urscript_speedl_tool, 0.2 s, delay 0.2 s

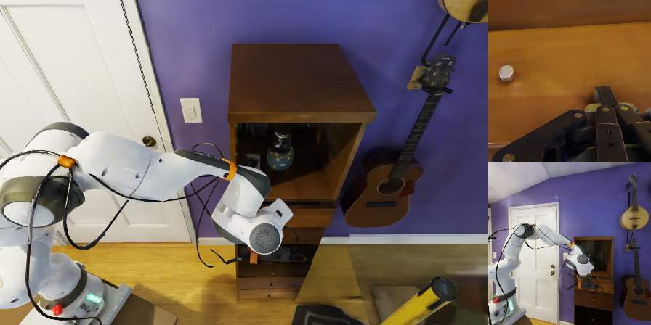R 60 818 517, 4 76 64, -100 -1 7, 0. Camera 401, 0 72 69, 100 0 0

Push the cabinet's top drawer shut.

speedl(in_tool([-0.022, 0.005, 0.018, 0.00, 0.00, 0.00]), a=5)
rq_move(255)
